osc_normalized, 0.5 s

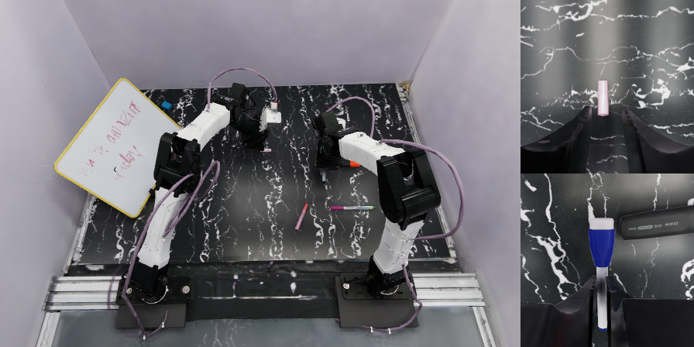R 378 -196 51, 43 -7 -90, -14 -99 1, 9. L 467 5 55, 0 -72 -69, -100 1 0, 30. Camera -192 24 970, 51 -1 -86, -1 -100 0

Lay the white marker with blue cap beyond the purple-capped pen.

[-0.130, -0.131, 0.011, 0.002, 0.009, -0.563, 1.00, -0.002, -0.004, -0.001, 0.000, 0.000, 0.000, 0.41]
